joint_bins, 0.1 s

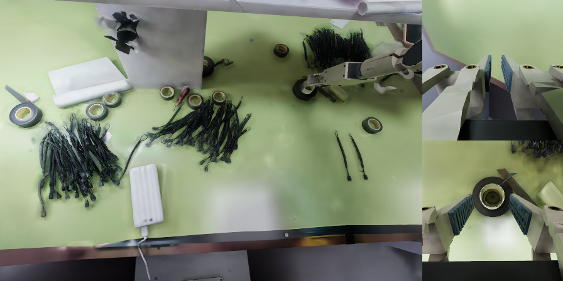R joints 51 78 90 70 16 7 -26, 745 -415 72, 50 -2 -87, -4 -100 0, 47. L joints -77 78 63 -99 -127 79 -54, 505 501 132, -23 52 -82, 3 -84 -54, 14. Base. Head -8 65. Camera 344 -4 565, 40 -11 -91, -7 -99 8

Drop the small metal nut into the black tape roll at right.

131 128 127 129 128 130 128 73 128 128 128 128 128 128 128 43 128 128 128 128 128
